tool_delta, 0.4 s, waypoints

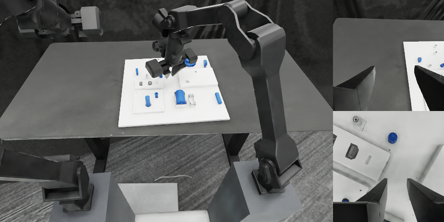R 7 474 588, -13 97 20, 86 1 51, 24. L -256 257 509, -5 66 75, 100 -1 7, 49. Camera 533, -1 76 65, 100 1 0

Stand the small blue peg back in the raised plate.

R458416491505495473501 L500500500500500500501
